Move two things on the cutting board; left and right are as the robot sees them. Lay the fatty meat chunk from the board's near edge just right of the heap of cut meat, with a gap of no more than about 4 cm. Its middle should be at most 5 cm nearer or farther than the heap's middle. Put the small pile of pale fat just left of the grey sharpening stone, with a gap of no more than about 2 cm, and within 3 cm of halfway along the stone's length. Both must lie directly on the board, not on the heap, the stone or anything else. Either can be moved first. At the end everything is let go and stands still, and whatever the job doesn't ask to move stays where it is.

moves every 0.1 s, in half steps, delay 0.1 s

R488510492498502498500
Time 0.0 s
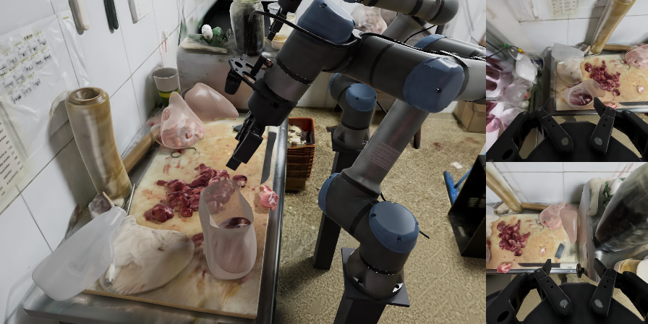C539 R522616573455589507513499599087 L493611382452587507517502599088

R460542471495504493500
R423590439489510486500
R395640408483516477500
R389682385482522471500
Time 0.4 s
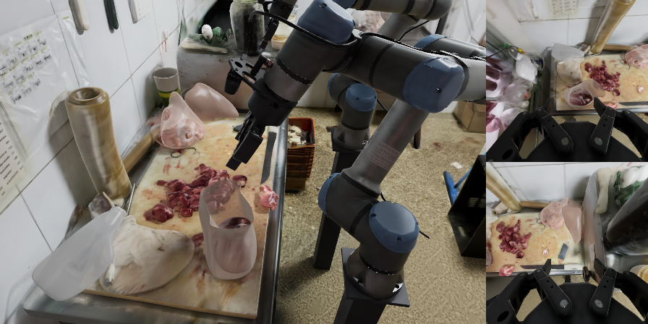C539 R514626567460592505517503598087 L493611382452587507517502599088

R400716368483524467500
R425738362487526464500
R456742366489528463500
R485730381494528467500
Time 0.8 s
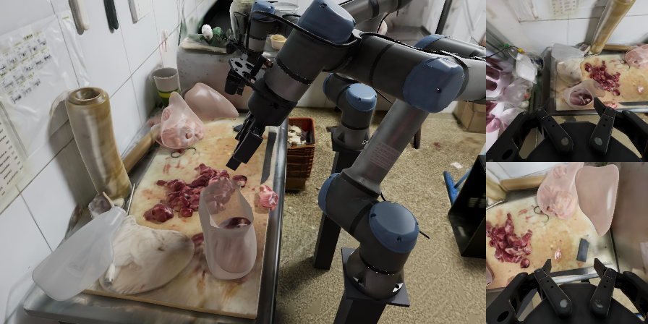C539 R496671540484599499536506593087 L493611382452587507517502599088

R508702403499524472500
R519658429502520477500
R518600458501512485500
R511544482501506494500
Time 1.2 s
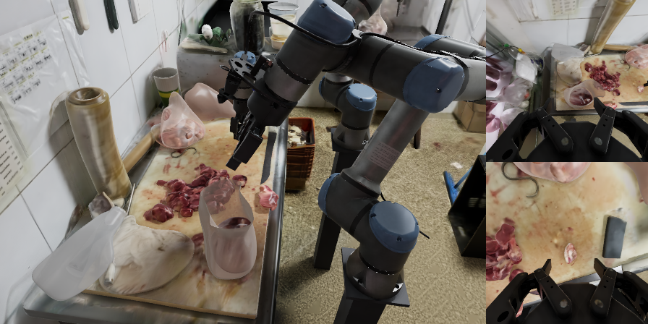C539 R498700527498600500548501588087 L493611382452587507517502599088

R503510495
hold
hold
hold
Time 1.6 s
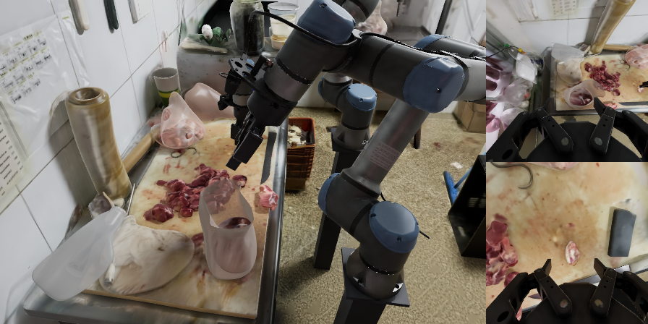C539 R499703525500600500549500587087 L493611382452587507517502599088

R496512503500492500486
R493522507500482500486
R494528509500480500487
R497530507500484500492
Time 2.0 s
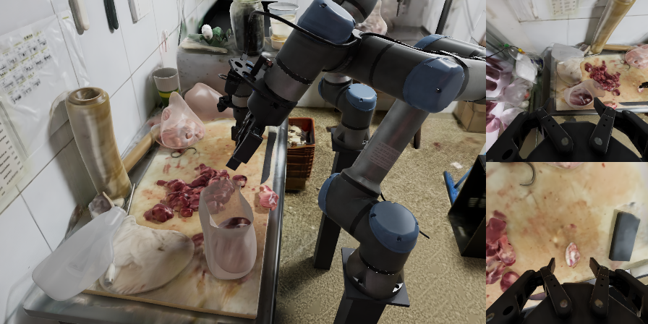C539 R498706526500600500542500591073 L493611382452587507517502599088

R498532502500490498492
R498532502500492498492
R500524502
R500516500
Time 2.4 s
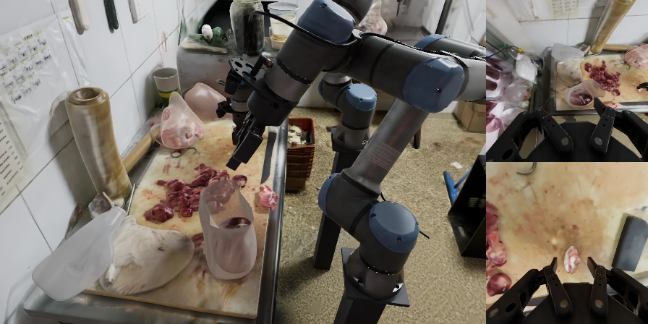C539 R497711526500600500537500593065 L493611382452587507517502599088

R500510500500500500460
R500506500500500500460
R500502500500500500460
R502502500500500500460
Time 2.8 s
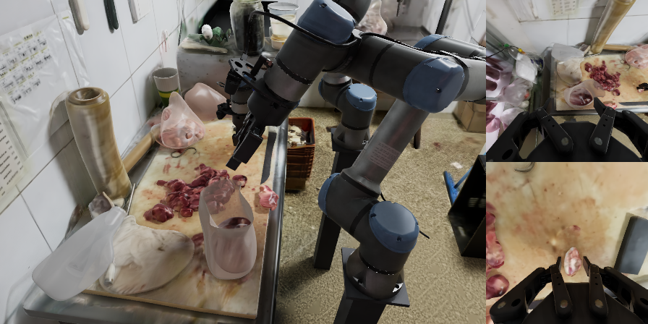C539 R497712526500600500537500593041 L493611382452587507517502599088

R500502500500500500466
R500502500500500500472
R500488500500500500472
R500472500500500500472
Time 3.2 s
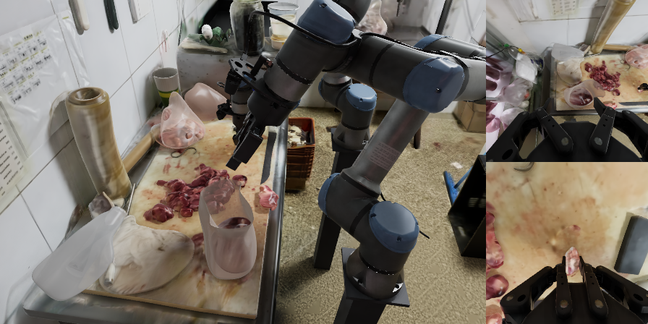C539 R498712526500600500537500593028 L493611382452587507517502599088

R500444500
R498424500
R498444500
R498474498
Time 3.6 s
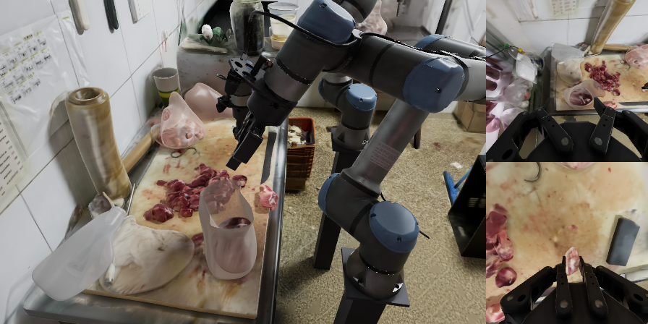C539 R498703526500600500537499593028 L493611382452587507517502599088

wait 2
R500500502500498500490
R499500504500492500490
R500502508500484500490
R500502512500478500490
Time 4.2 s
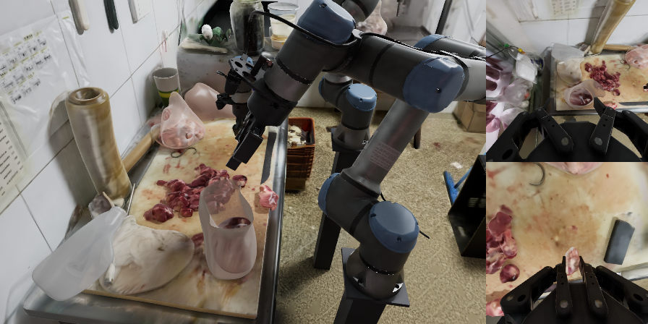C539 R497701527500600500534500594028 L493611382452587507517502599088

R499502516500470500490
R500502520500464500490
R501504524500458500490
R501504526500454500490
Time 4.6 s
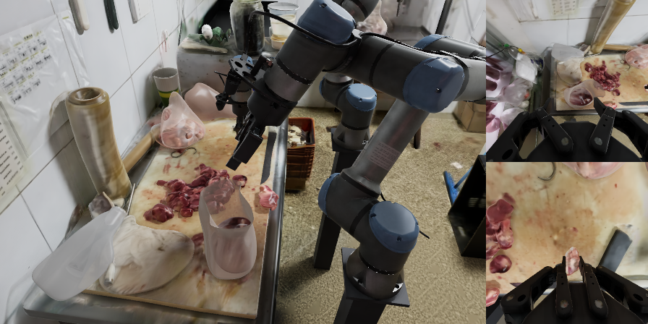C539 R497702530500600500511500599028 L493611382452587507517502599088

R499504529500452500490
R499502529500450500490
R499504529500448500490
R501504528500446500490
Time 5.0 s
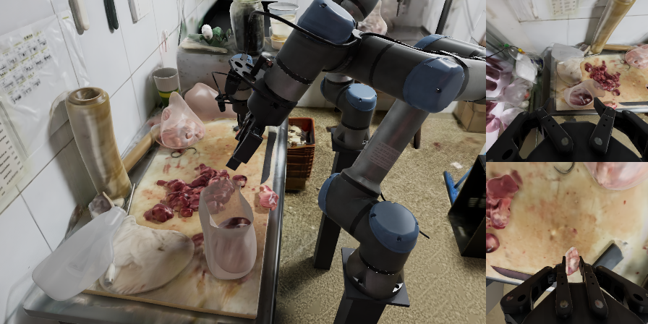C539 R497703535500600500480500598028 L493611382452587507517502599088

R501504528500446500490
R501504528500450500490
R501502526498452500490
R501502526498456500490
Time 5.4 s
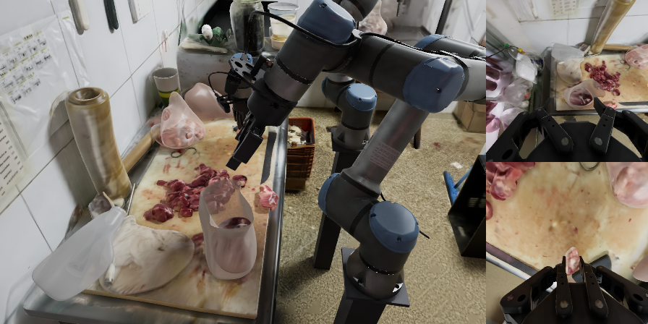C539 R497703539500600500452500588028 L493611382452587507517502599088

R502502522500460500490
R502502520500466500490
R501502516500472500490
R500502512500478500490
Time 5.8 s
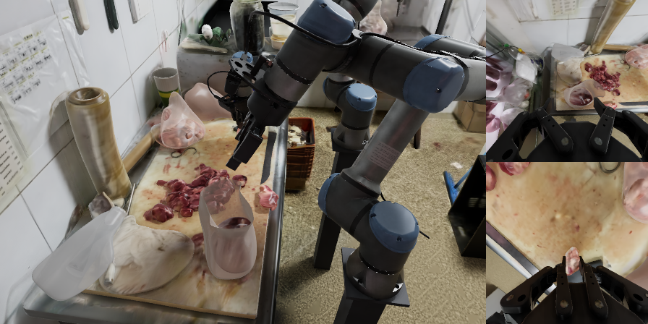C539 R498704543500600500432500574028 L493611382452587507517502599088

R501500506500486500490
R501500504500494500490
hold
hold
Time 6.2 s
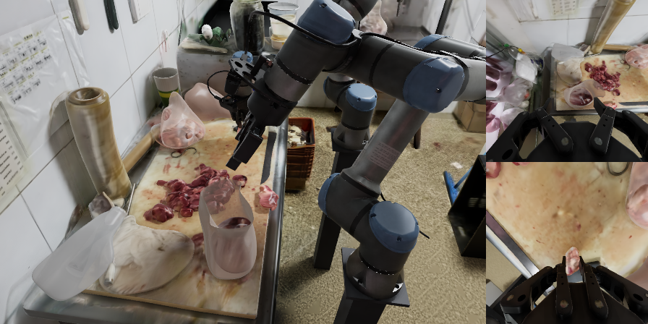C539 R498704545500600500426500568028 L493611382452587507517502599088

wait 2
R502512500
R502524500
R502526500
R500526500
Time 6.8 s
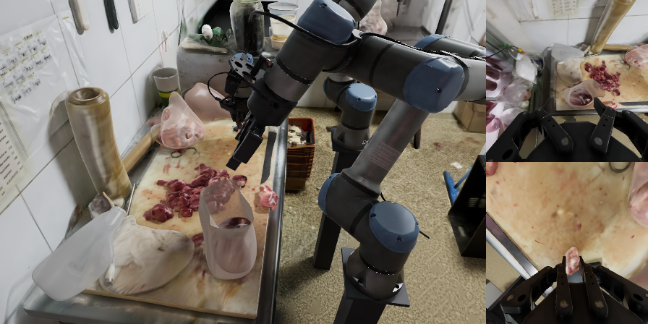C539 R498707545500600500427500568027 L493611382452587507517502599088

R500528500
R500526500
R500520500
R500514500
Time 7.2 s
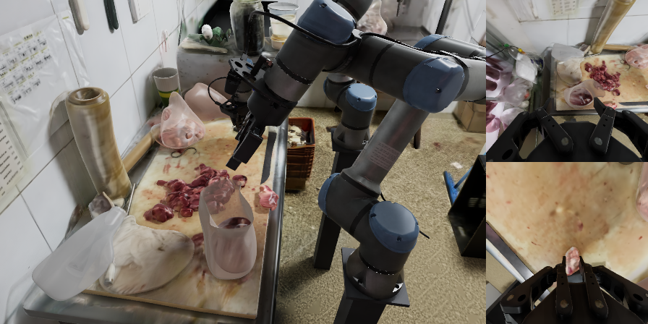C539 R498711545500600500427500568027 L493611382452587507517502599088

R500512500
R500508500
R500504500500500500524
R500502500500500500524
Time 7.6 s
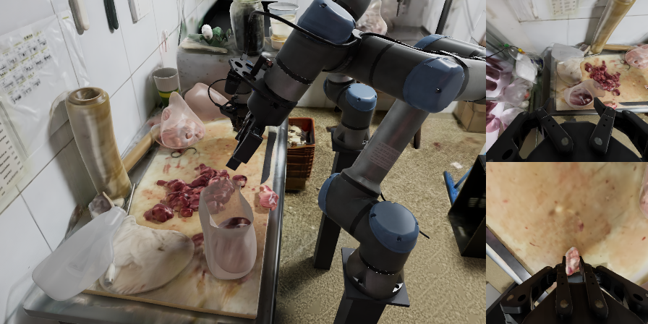C539 R498712545500600500427500568027 L493611382452587507517502599088

R500500500500500500524
R500500500500500500517
R500478500500500500527
R500458500500500500523
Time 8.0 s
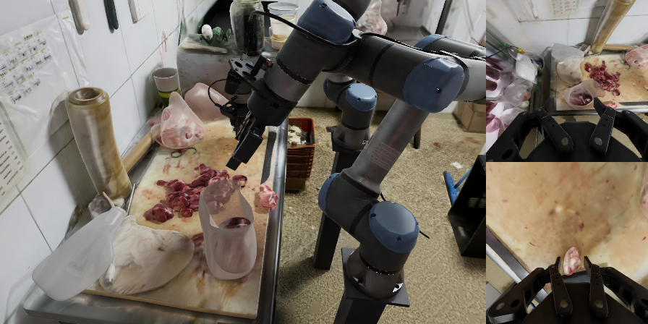C539 R498712545500600500427500568052 L493611382452587507517502599088

R498420500500500500534
R498402500500500500522
R498428500500500502512
R500470500
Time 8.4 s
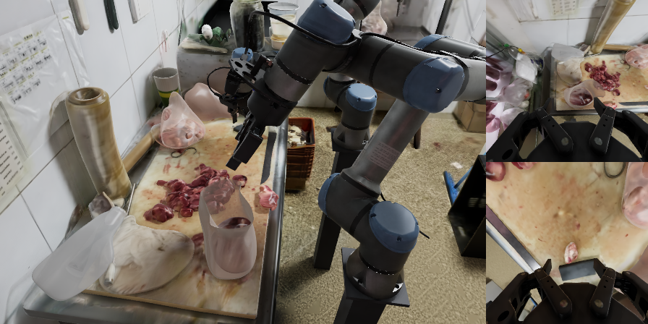C539 R498699545500600500427500568087 L493611382452587507517502599088

hold
hold
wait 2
R496500478498496500500
R492504424495486505500
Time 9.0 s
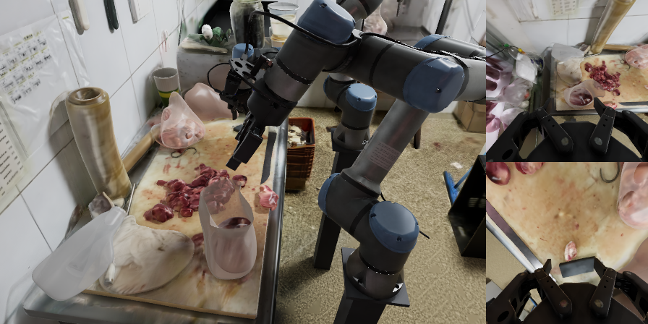C539 R498697544500600500426500568087 L493611382452587507517502599088

R489508347488470510500
R500512276482458514500
R526512230478448512500
R561510211476444511500
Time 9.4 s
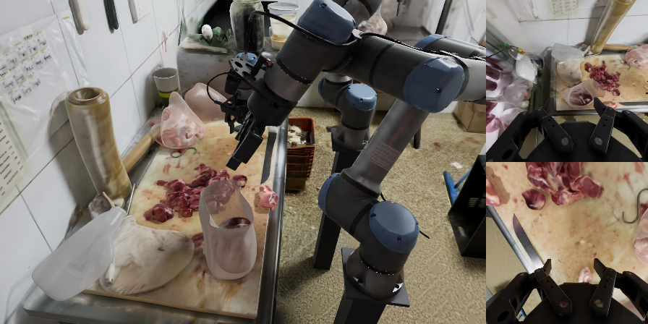C539 R497698515494599491415500552087 L493611382452587507517502599088

R592506222473444509500
R609504257475450507500
R605502311480460504500
R577502381488474502500
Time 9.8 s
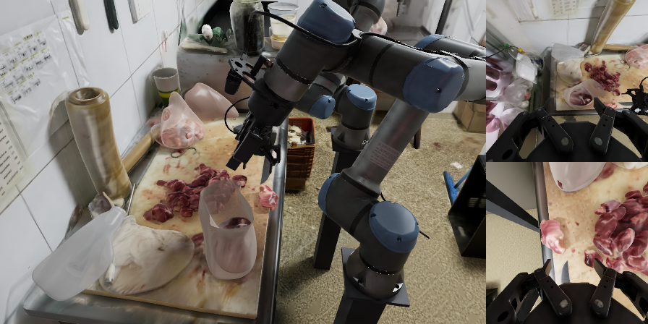C539 R513699467494596473402500521087 L493611382452587507517502599088

R537500448494488501500
R510502488
R500500500
hold
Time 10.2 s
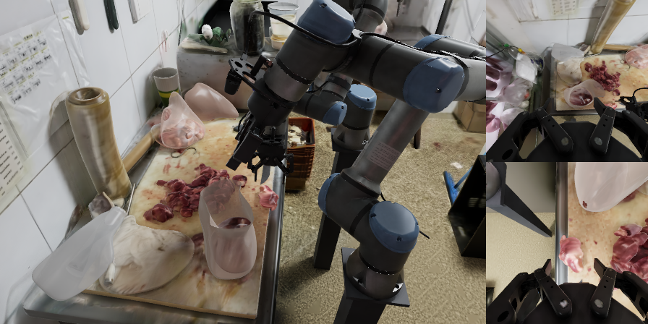C539 R520699456496595469401500513087 L493611382452587507517502599088

hold
R499510492500498500500
R499518484500496500500
R498524478
R499514484
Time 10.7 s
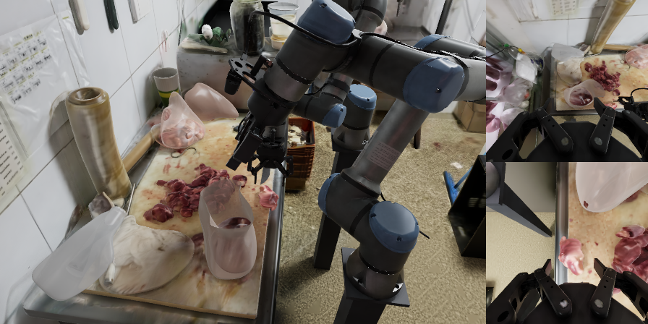C539 R520701455496595469401500512087 L493611382452587507517502599088

R500518490500496500500
R499524492
R500532490500492500500
R501522494
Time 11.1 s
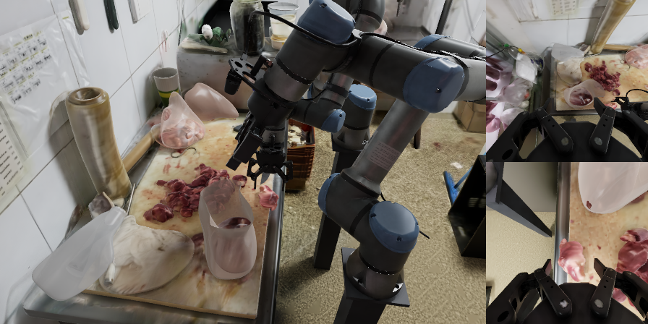C539 R520705453497595469400500510087 L493611382452587507517502599088

R502522498
R500526498
R500534500
R500522500
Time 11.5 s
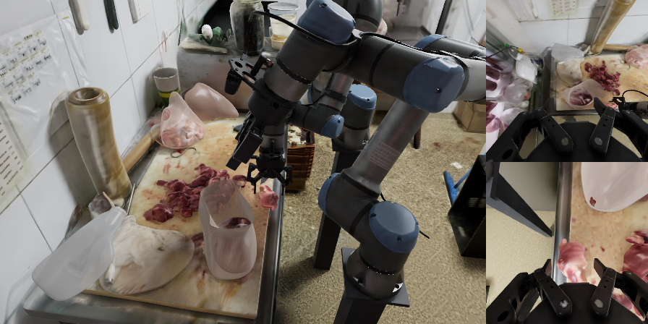C539 R520709452497595469400500508087 L493611382452587507517502599088

R502516500
R502512500
R502512500500500500460
R500506500500500500460
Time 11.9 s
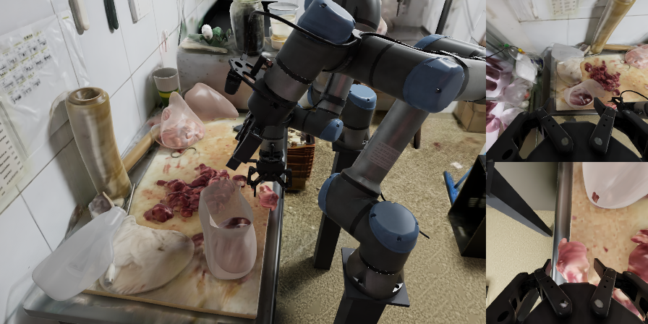C539 R520712452497595469400500508086 L493611382452587507517502599088

R500504500500500500460
R500502500500500500460
R500502500500500500460
R500502502502500500460
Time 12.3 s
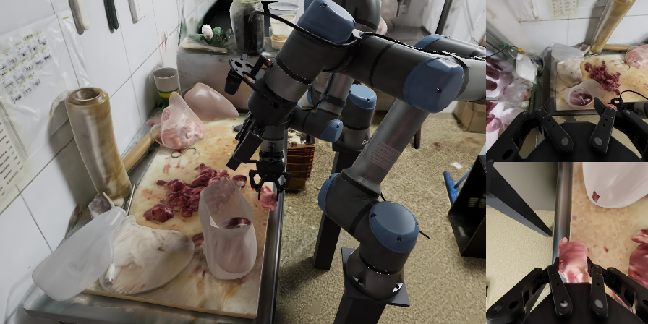C539 R520713452497595469400500508056 L493611382452587507517502599088

R500492502502500500460
R500480502
R500450500
R499426496
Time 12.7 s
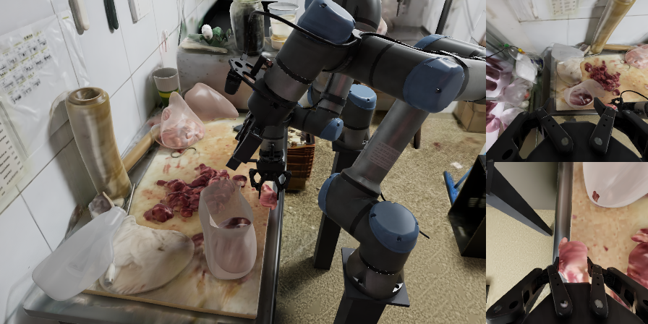C539 R520711453498595470400500508056 L493611382452587507517502599088

R499414496
R500416498
R498446498
R498474498
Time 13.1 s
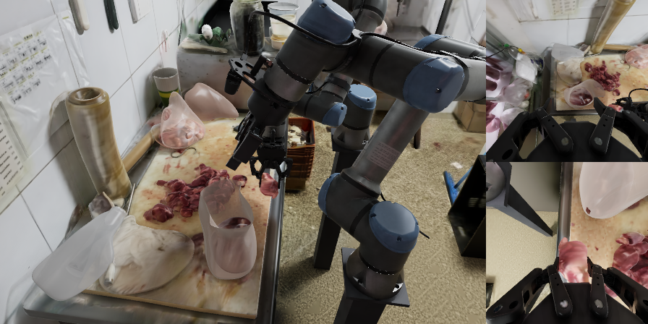C539 R520697452498595470400500508056 L493611382452587507517502599088

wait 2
R494498501498504500490
R485500509500512500490
R470504522502524498490
R456508537506536497490
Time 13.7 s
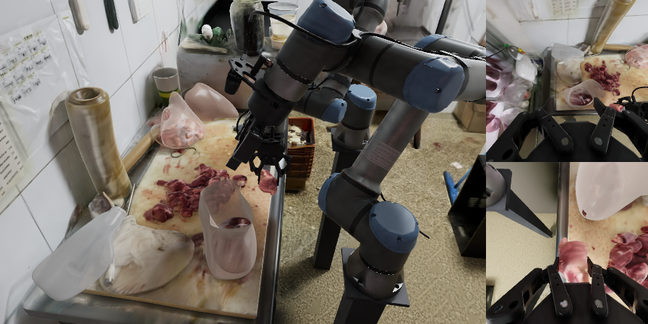C539 R518695454496595470401500514056 L493611382452587507517502599088

R442506548506548497490
R434506559506558497490
R424506569506568497490
R419508578504574499490
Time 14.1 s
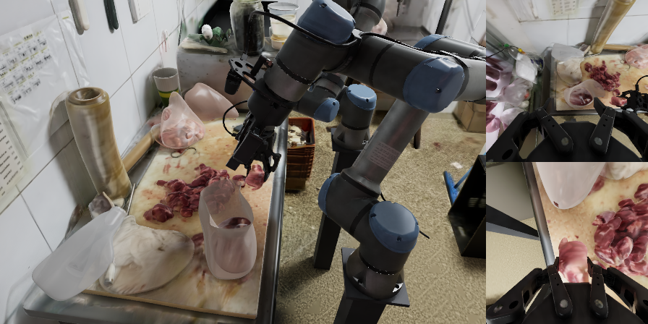C539 R508696462490596475409501542056 L493611382452587507517502599088

R418506585504578499490
R420506593502578502490
R423506596502580502490
R427504599501578504490
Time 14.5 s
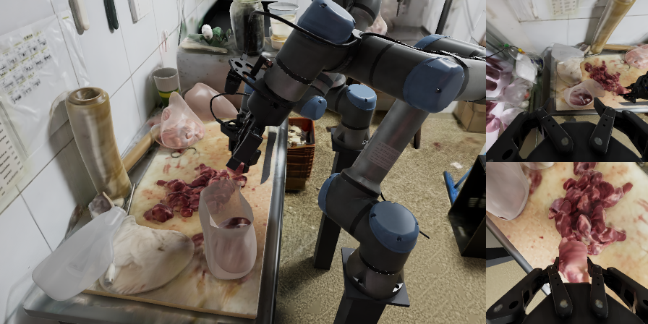C539 R492698480478597486445499583056 L493611382452587507517502599088

R433502596499576504490
R441500595499570504490
R447500587499564504490
R456500578499556504490
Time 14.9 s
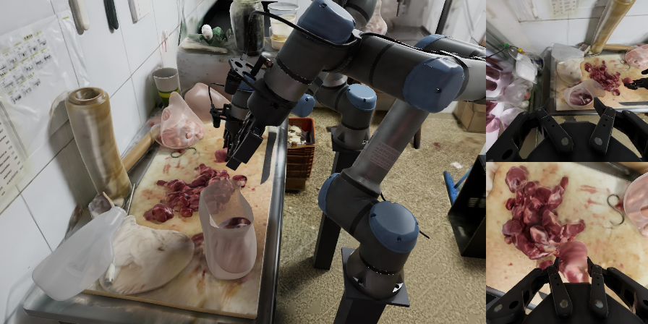C539 R480698498472596497487499599056 L493611382452587507517502599088

R466500566499546504490
R475500550499536504490
R486500531499522504490
R494500513500510502490
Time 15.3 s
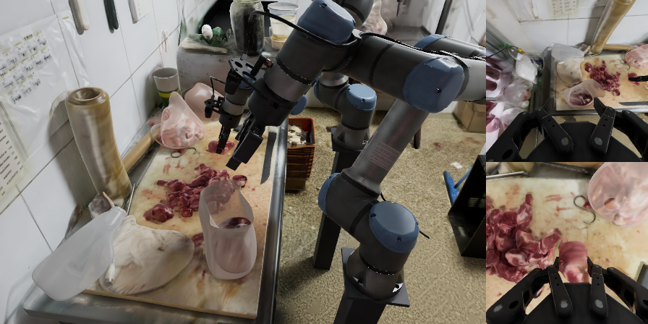C539 R475698507470595503510500599056 L493611382452587507517502599088

hold
hold
hold
hold
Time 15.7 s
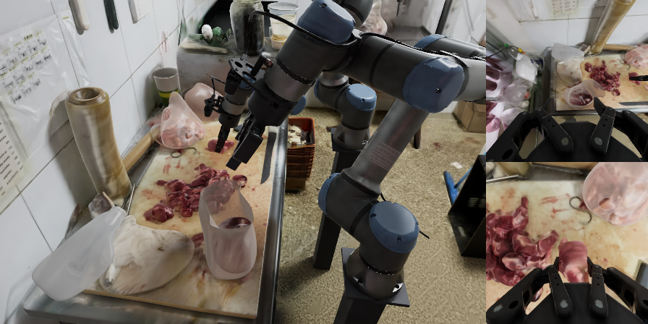C539 R475698508469595504513500599056 L493611382452587507517502599088

R491508498
R485518499
R480526500
R486518501
R492520500
R494526501
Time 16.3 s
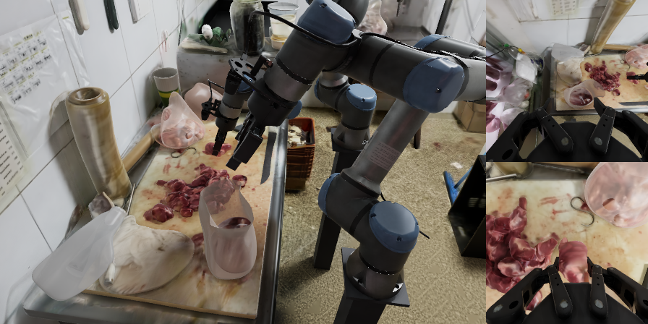C539 R472701507469595504513500599056 L493611382452587507517502599088

R494534501
R496524503
R500524502
R502528502
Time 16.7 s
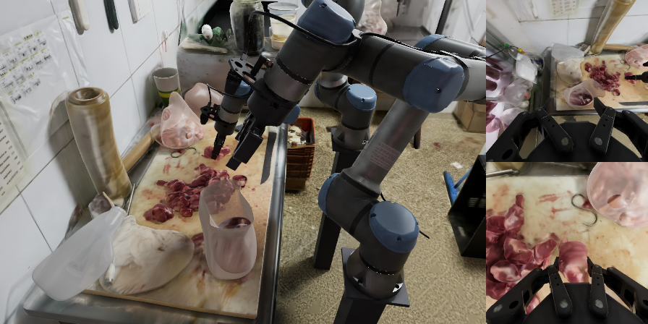C539 R471706507469595504513500599056 L493611382452587507517502599088

R502538502
R500526502
R500518502
R502512502
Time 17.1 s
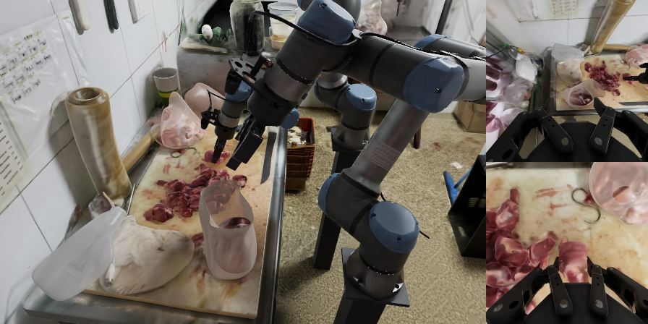C539 R471711507469595504513500599056 L493611382452587507517502599088

R502512502
R502510502
R500506500500500500518
R502502502500500500518
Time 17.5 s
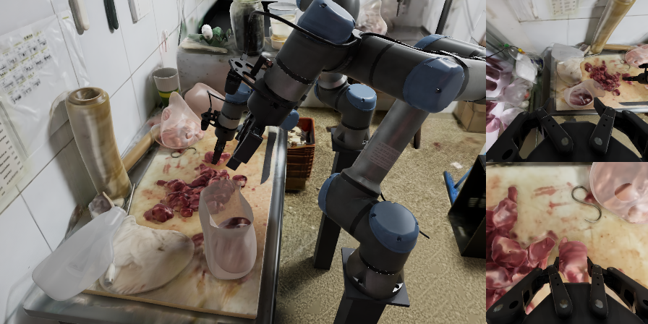C539 R471712507469595504513500599056 L493611382452587507517502599088

R502502502500500500519
R502500502500500498513
R500476500
R500454500
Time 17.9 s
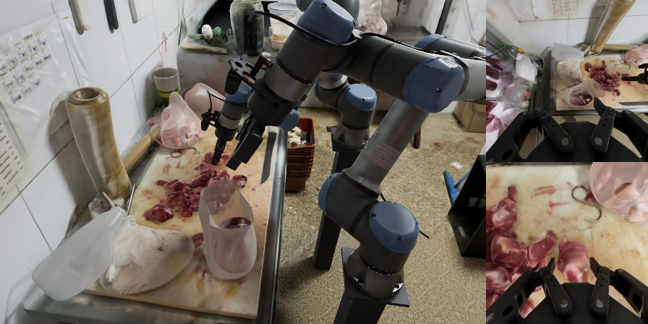C539 R471712507469595504513500599074 L493611382452587507517502599088

R500414500
R500394502
R500422500
R500468500
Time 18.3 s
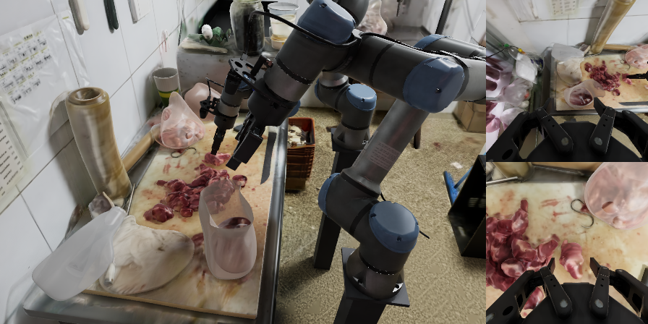C539 R471697507470595504513500599074 L493611382452587507517502599088

hold
hold
R506468501500500500509
R510436500500500500509
R526404499500500502513
